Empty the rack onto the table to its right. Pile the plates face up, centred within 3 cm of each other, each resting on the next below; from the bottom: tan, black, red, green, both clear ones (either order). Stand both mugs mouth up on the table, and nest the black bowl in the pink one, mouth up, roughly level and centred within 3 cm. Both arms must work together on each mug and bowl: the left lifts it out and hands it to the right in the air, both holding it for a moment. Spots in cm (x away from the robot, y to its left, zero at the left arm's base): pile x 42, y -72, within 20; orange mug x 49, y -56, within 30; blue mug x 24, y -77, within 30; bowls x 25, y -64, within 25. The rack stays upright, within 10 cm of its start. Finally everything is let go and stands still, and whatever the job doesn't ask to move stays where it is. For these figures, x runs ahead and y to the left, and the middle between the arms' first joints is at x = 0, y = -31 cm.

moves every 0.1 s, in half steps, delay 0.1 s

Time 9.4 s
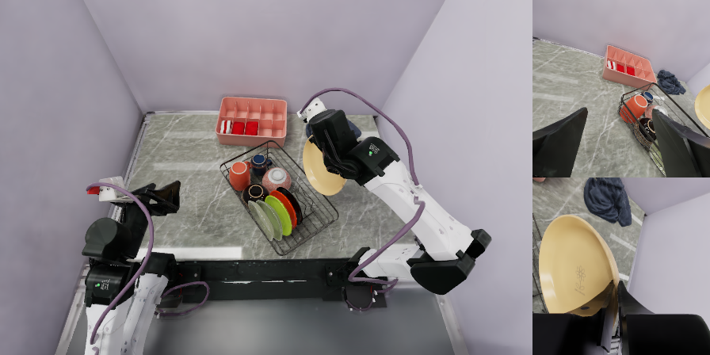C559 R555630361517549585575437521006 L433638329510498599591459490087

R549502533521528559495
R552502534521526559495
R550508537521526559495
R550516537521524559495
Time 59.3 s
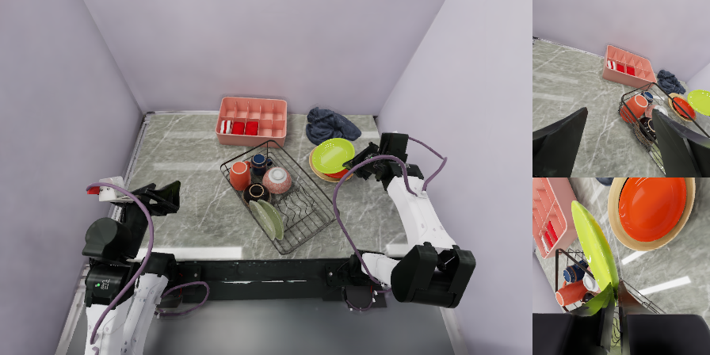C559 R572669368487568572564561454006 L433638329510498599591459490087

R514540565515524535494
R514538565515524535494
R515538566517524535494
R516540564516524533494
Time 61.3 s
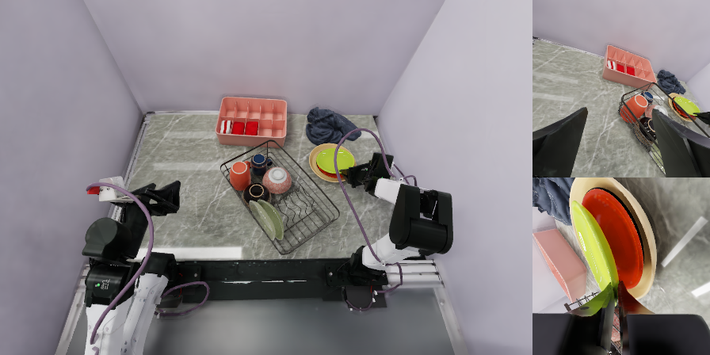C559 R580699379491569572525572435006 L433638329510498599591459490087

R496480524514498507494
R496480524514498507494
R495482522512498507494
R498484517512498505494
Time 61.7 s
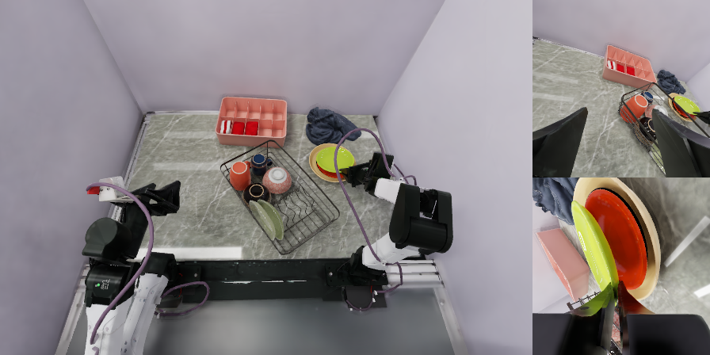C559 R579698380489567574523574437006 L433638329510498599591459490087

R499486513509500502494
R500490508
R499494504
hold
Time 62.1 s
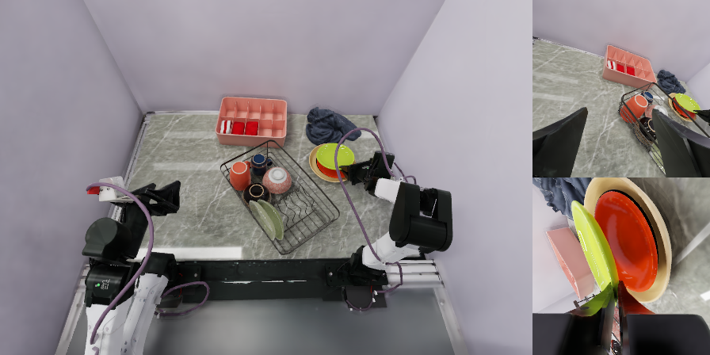C559 R580696382488563576522577440006 L433638329510498599591459490087

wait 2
R501510496498502500494
R503520495500502502494
R505528495501504504494
R502536493501504506494
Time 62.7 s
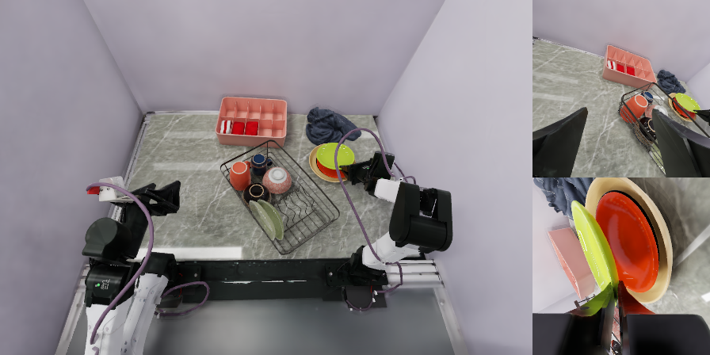C559 R579697382488563577521577440006 L433638329510498599591459490087

R503536495501504506494
R505528497504504507494
R504514501505504505494
R505504503505502503494
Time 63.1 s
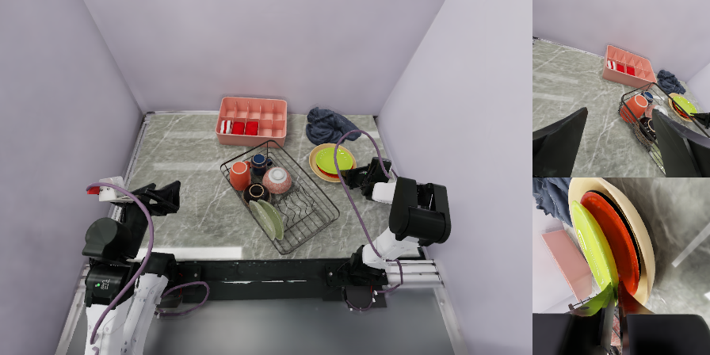C559 R580703381488563577518577439006 L433638329510498599591459490087

R503500503504502501514
R502500501502500501512
R502504500500500502511
R501508496
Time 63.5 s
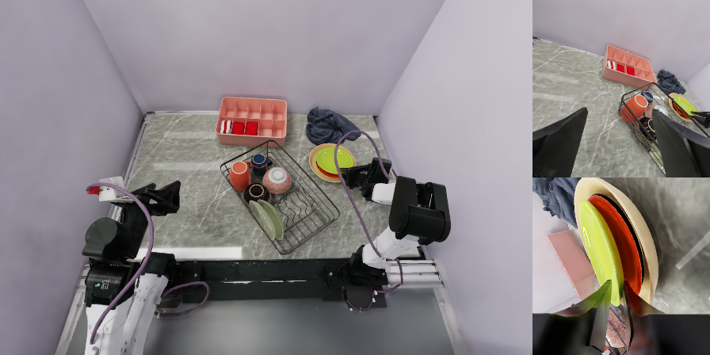C559 R580702382488561579518579442017 L433638329510498599591459490087

R500510494
R500510494
R504498483
R510486473
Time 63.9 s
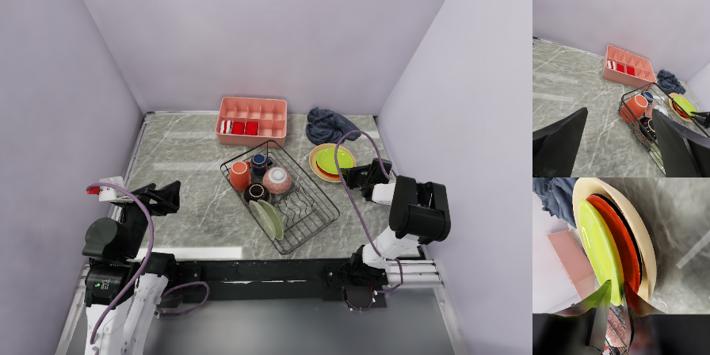C559 R580703381487561578517579441017 L433638329510498599591459490087

R515466459
R515444453
R500414440501494489508
R482402428500488482508
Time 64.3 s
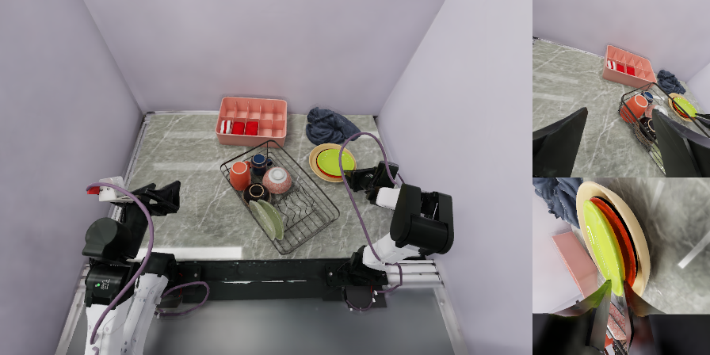C559 R584696376489560580515580442019 L433638329510498599591459490087

R449406420497480470506
R427420415492476461500
R412438419486474452500
R417442422486476446500
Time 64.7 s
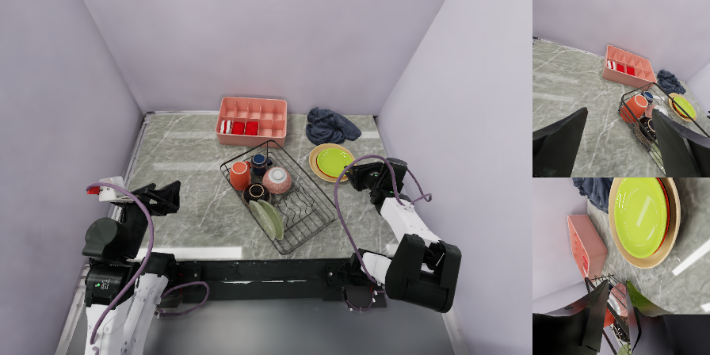C559 R572678366487556582532581450025 L433638329510498599591459490087

R433438430490480443500
R442438432493484440500
R448442433495486437500
R451444434496488435500
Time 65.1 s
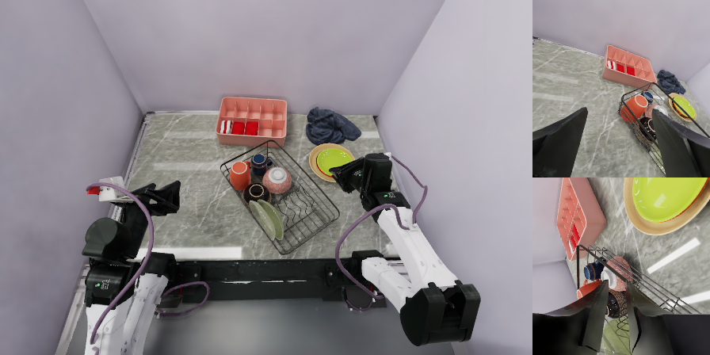C559 R556667357486557581557571459025 L433638329510498599591459490087

R462448439501492436500
R472452445503494437500
R494466460503500448500
R493470465503500446500
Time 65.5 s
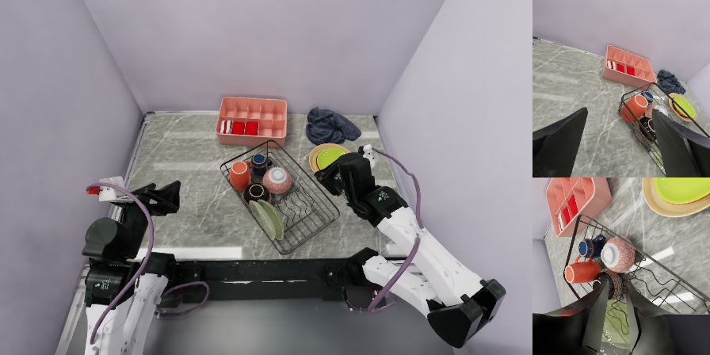C559 R543659349489558581576557470025 L433638329510498599591459490087

R487468464506498443500
R491470471506498451500
R484468471510496450500
R487470472512496448500
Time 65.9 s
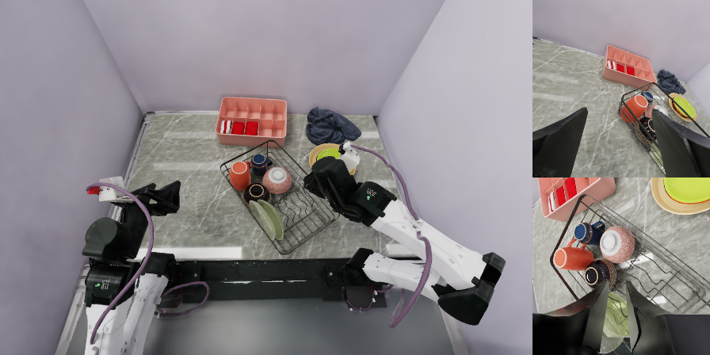C559 R536656344494558581587542476025 L433638329510498599591459490087

R469470467515490443500
R461472468516486440500
R470480470518488440500
R472480472520488439500
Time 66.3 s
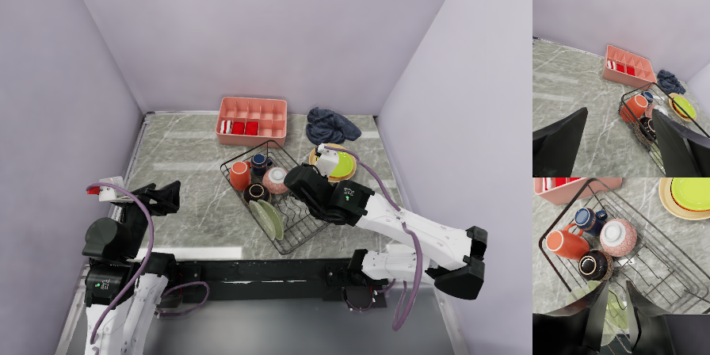C559 R524655338496556583597522490025 L433638329510498599591459490087

R474480469522484439500
R475480467524484438500
R475480467524482438500
R475480465523480436500
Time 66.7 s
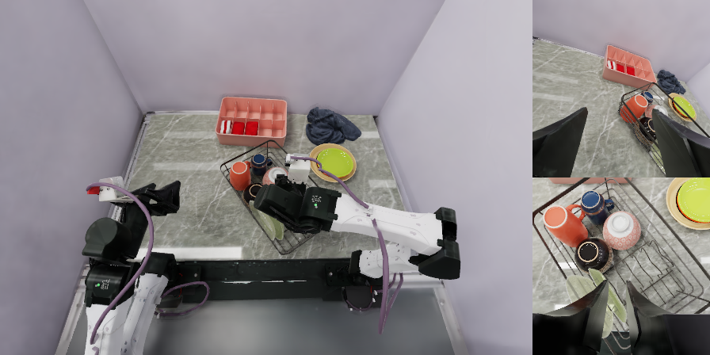C559 R514657332498552585600500502025 L433638329510498599591459490087

R477482465523478436500
R477480465525478436500
R478482462525476436500
R476480463527474436500
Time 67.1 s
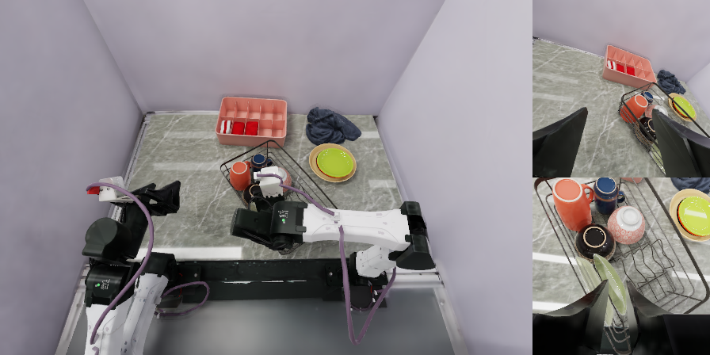C559 R504660325498549587596476515025 L433638329510498599591459490087

R476482461527472436500
R478480462526474438500
R492472475525480451500
R497470480524482455500
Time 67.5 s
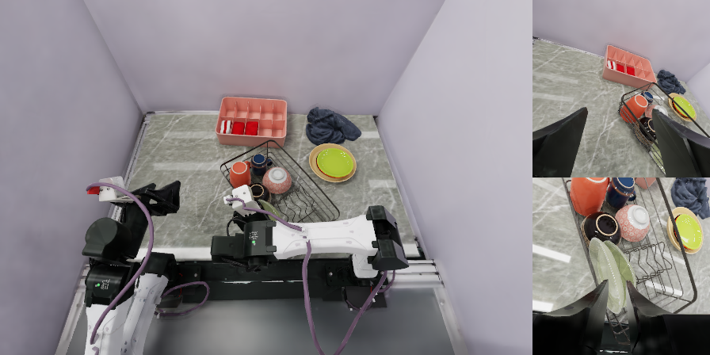C559 R496664317497546589586455526025 L433638329510498599591459490087

R500468485522482457500
R494466485523482459500
R495470487522484464500
R508474498521488470500
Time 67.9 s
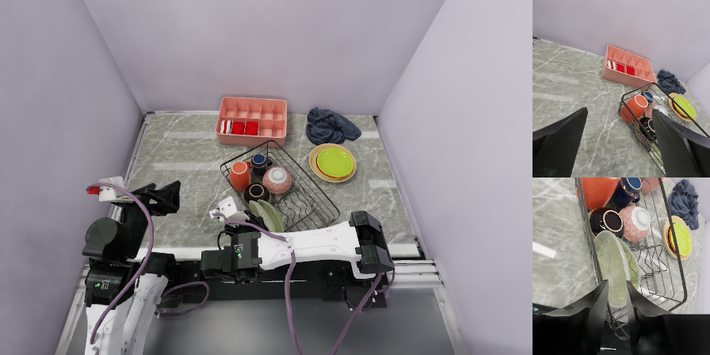C559 R493665313496544590578445530025 L433638329510498599591459490087

R516472508520490474500
R522472515519492479500
R527478516519492479500
R527482518518494481500
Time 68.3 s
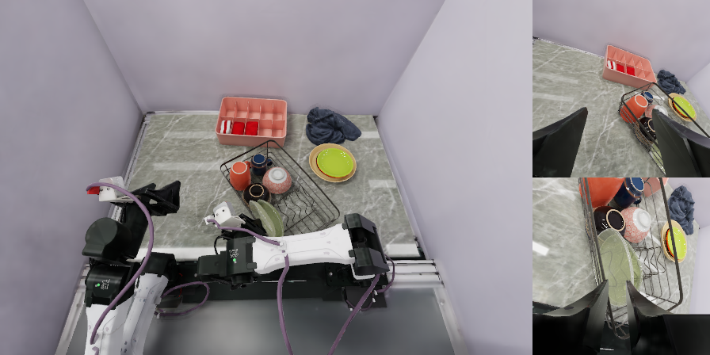C559 R494667313497543590574440531025 L433638329510498599591459490087

R525478518517494485500
R520468516518494489500
R520462516518496491500
R520454516517496494500
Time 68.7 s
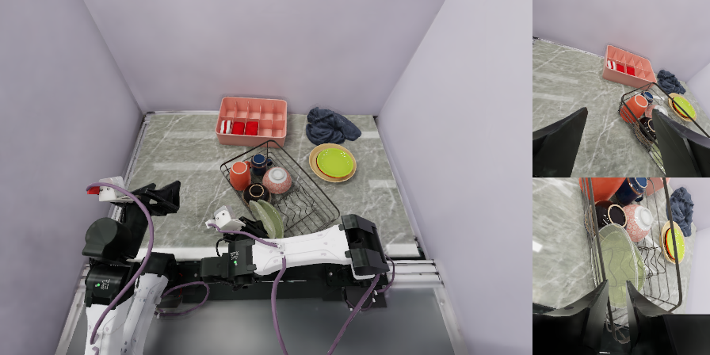C559 R494670313496543590571438532025 L433638329510498599591459490087

R522452515516496492500
R524452515516496492500
R524454515516498492500
R522458513516498492500
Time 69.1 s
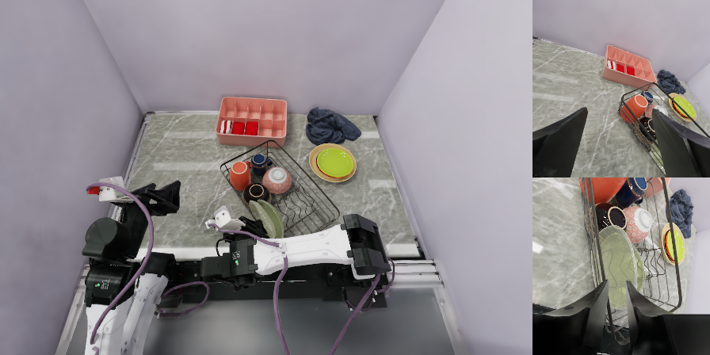C559 R494668314495541591572438532025 L433638329510498599591459490087

R517470510512500491500
R512484507508500492500
R507494502505500495500
hold
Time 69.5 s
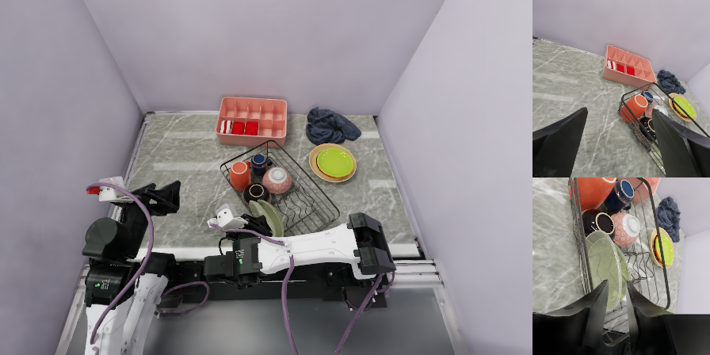C559 R497664315496536593569434529025 L433638329510498599591459490087

hold
R496502499
R496504499
R495504497
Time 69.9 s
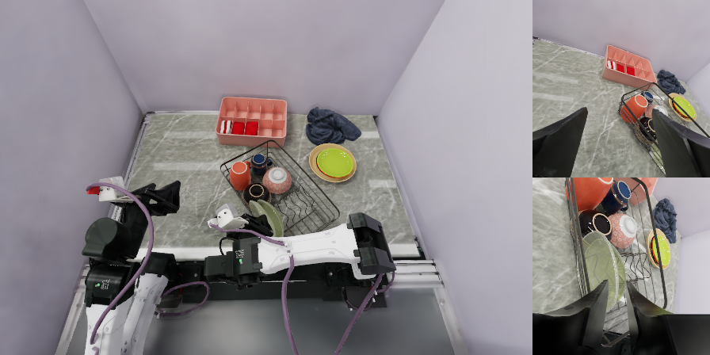C559 R497664315496536593569433528025 L433638329510498599591459490087

R496502499
R498502499
R498502499
R498502499
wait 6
R504514507500500498500
R510528516501500496500
R518538524
R526544529
R525534527
R518524524500498508500
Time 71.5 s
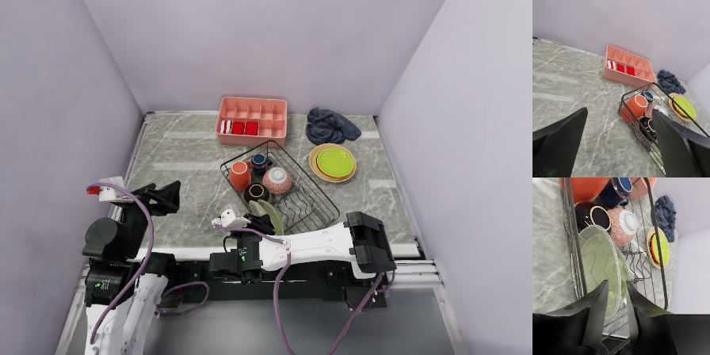C559 R500670319499535593565430528025 L433638329510498599591459490087

R510514516500498508500
R502508510500498508500
R499502504501498506500
R503504503
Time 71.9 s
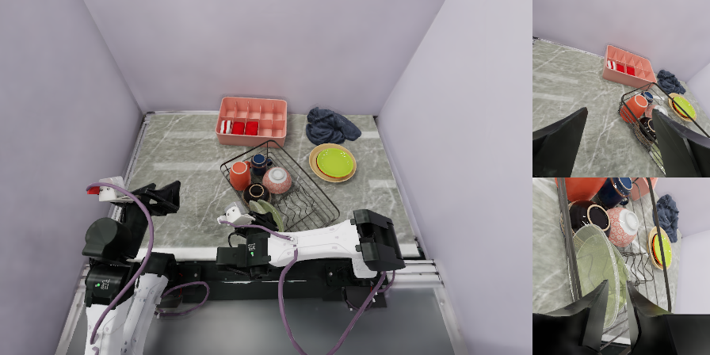C559 R501672321497535593567431528025 L433638329510498599591459490087

R507502502500500502475
R507502502500500502475
R505498503500500502484
R509500504501500498495
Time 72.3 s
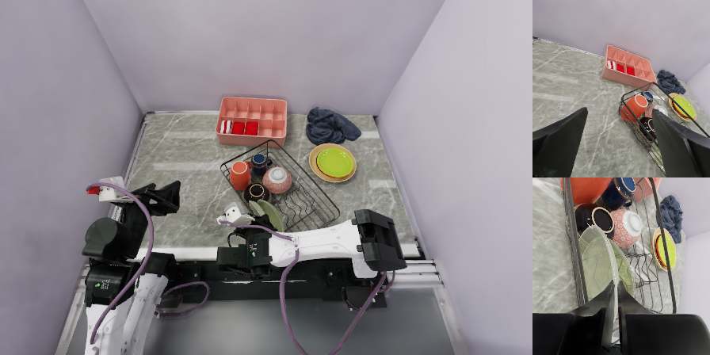C559 R500672321495536593569434529005 L433638329510498599591459490087

R509500504501500496495
R509500504502500493495
R507478504502500493495
R507458504502500493495
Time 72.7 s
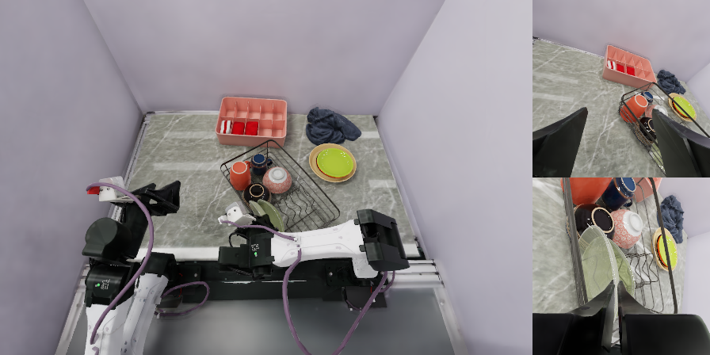C559 R501672321495536593570434529005 L433638329510498599591459490087

R515420509497500503495
R522386515492500510495
R537354526485502524495
R549344531481502532495
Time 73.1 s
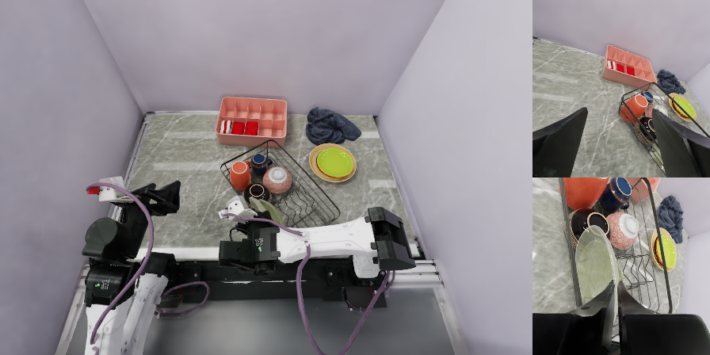C559 R503661323494538592574439530005 L433638329510498599591459490087

R554354536482506533495
R548368534482510535495
R551384541487516532495
R550398543490520535495
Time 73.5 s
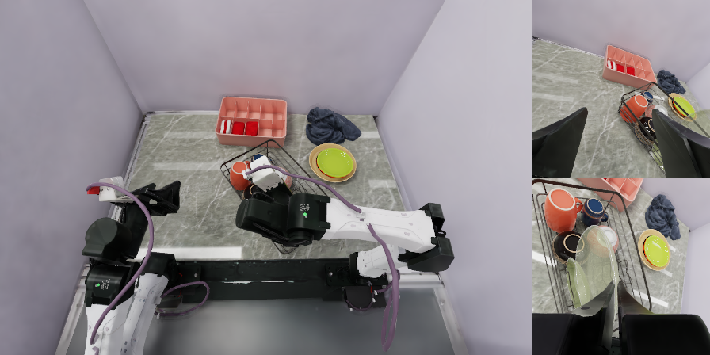C559 R514637331495542591586455526005 L433638329510498599591459490087

R555414546494522541495
R558422550495524547495
R554440550499522552495
R546452550501520553495
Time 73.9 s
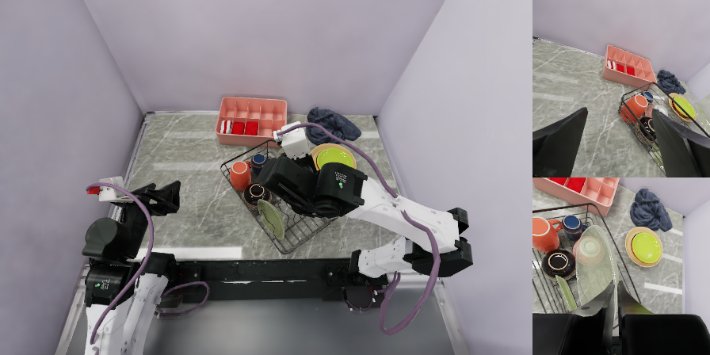C559 R528627340504543590594469510005 L433638329510498599591459490087

R517468537501510547495
R510486541503508547495
R506502550503508547495
R502506549502506543495
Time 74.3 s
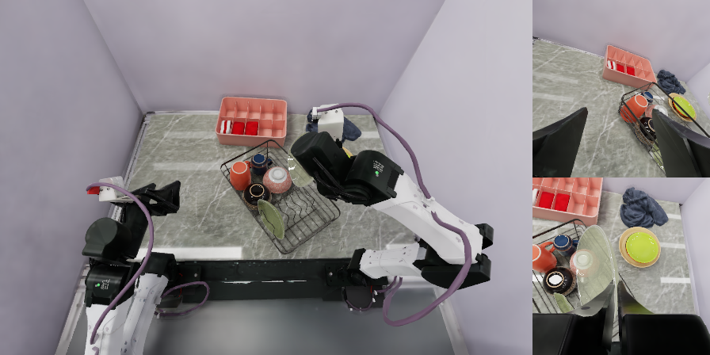C559 R539625346509543590599484498005 L433638329510498599591459490087

R503504553508506548495
R499506556511502551495
R497510554513500550495
R502512559515502550495
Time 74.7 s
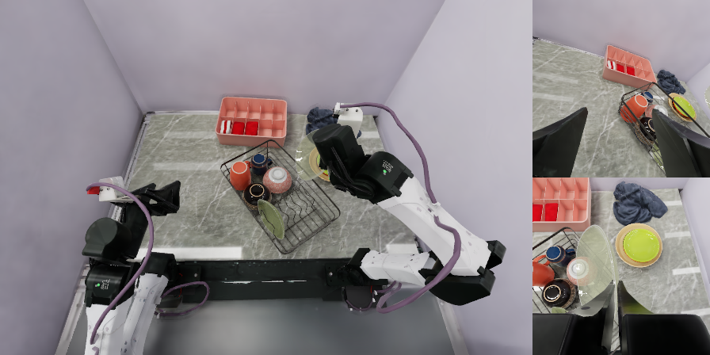C559 R549630353514545588599497486005 L433638329510498599591459490087

R495512563517500551495
R496516567519500553495
R498520568519500553495
R497518569522500554495
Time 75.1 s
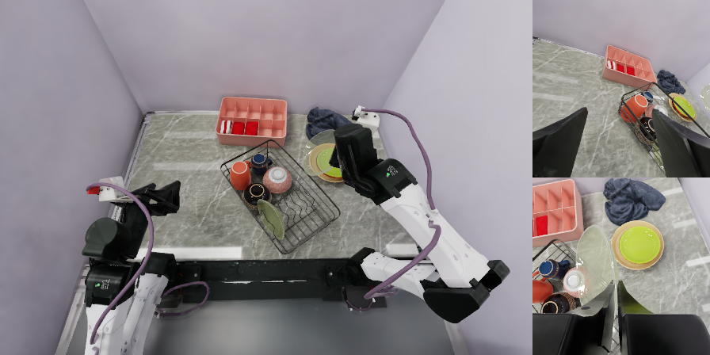C559 R558639359516546587597510477005 L433638329510498599591459490087

R495516569524500554495
R480494559524496548495
R480496559524496546495
R484498560526498545495
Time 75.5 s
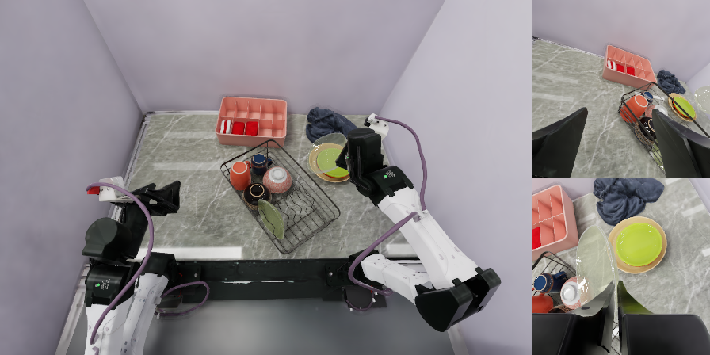C559 R563648364516547587593523471005 L433638329510498599591459490087

R498516565524502548495
R491504556522500540495
R486502559522498540495
R487506563523498542495
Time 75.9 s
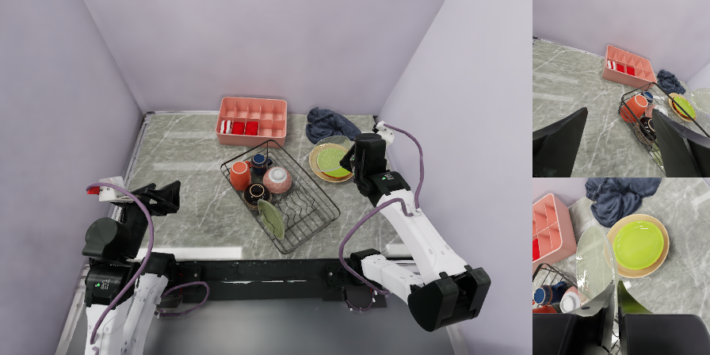C559 R569656368517548586587533464005 L433638329510498599591459490087

R496528567521502542495
R494520557517500537495
R488514559519500534495
R491510562523500535495
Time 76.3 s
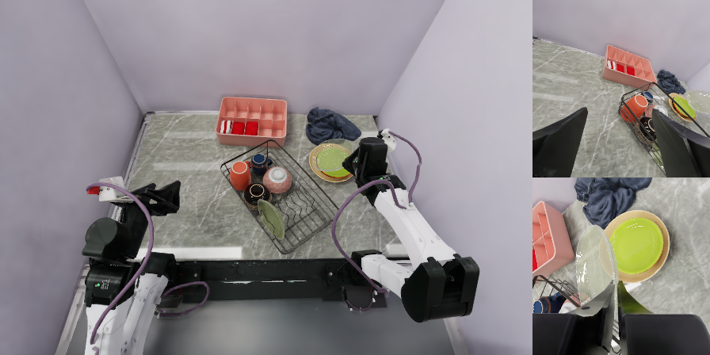C559 R574666371517552584581542458005 L433638329510498599591459490087

R502524567522504538495
R496518557520500532495
R494516557520500532495
R492514560522500532495
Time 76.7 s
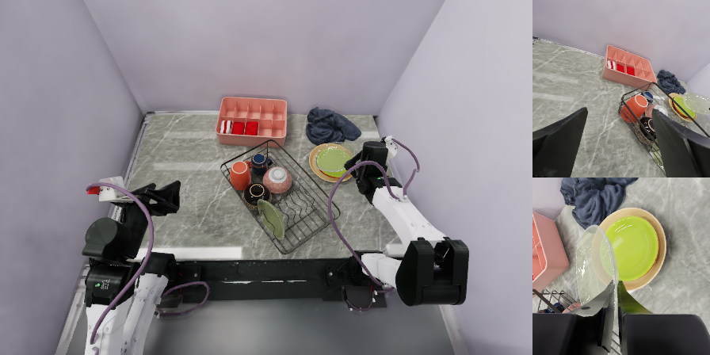C559 R578676375518554582573548452005 L433638329510498599591459490087

R504526565521504534495
R498518556520500530495
R493516555519500528495
R491504556523498527495
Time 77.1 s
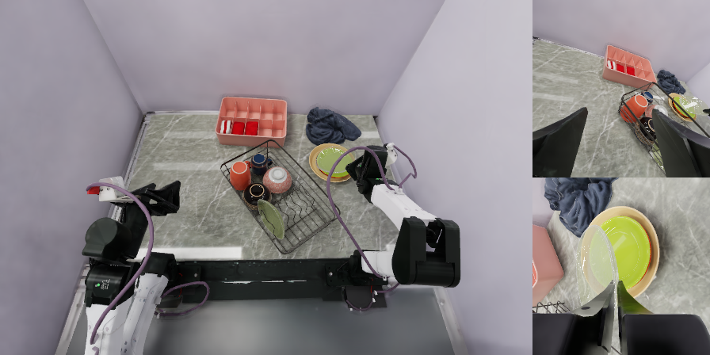C559 R583686377518558580566553447005 L433638329510498599591459490087

R494506557523500525495
R494512551520500524495
R489504548520498522495
R484486545521496519495
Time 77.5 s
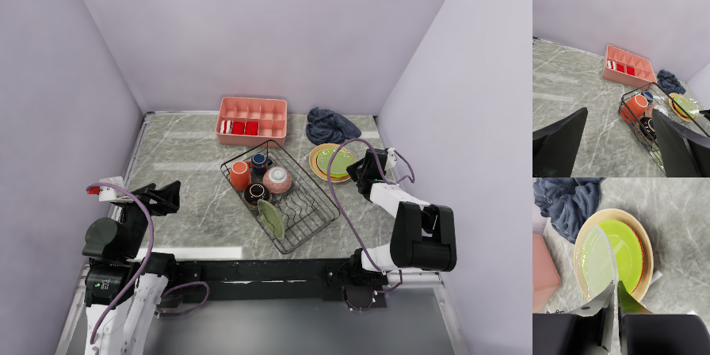C559 R586693380518559579560557443005 L433638329510498599591459490087

R484482543523496517495
R483480541523494517495
R483488541520494516495
R485492539516494517495
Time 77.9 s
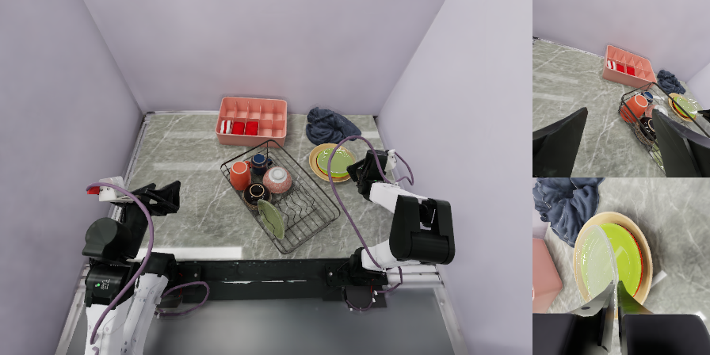C559 R587694381518558579558559443005 L433638329510498599591459490087

R483490539516496517495
R484488537518496516495
R483484539518496514495
R483480537520494514495
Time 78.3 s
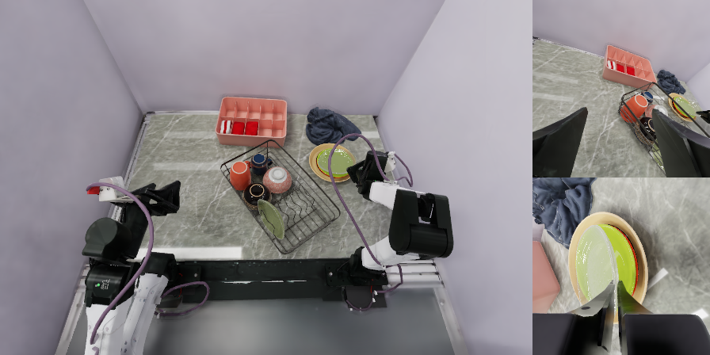C559 R588697382518559578555560442005 L433638329510498599591459490087

R480476536519494512495
R480472534519492512495
R480474534519492512495
R479474532517492512495
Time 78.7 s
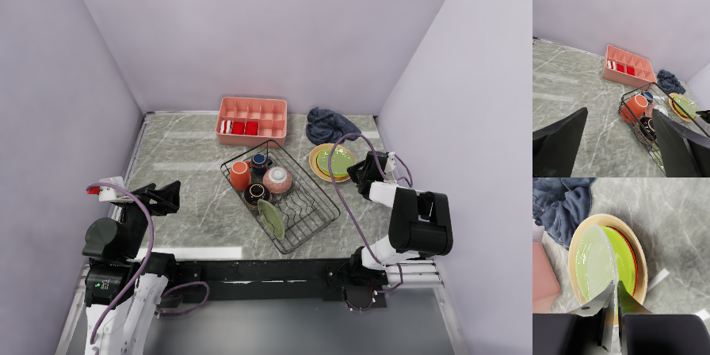C559 R588697382517559579555561443005 L433638329510498599591459490087

R481476530517494510495
R486476526514496507495
R493476520513498503495
R496480516508498500495
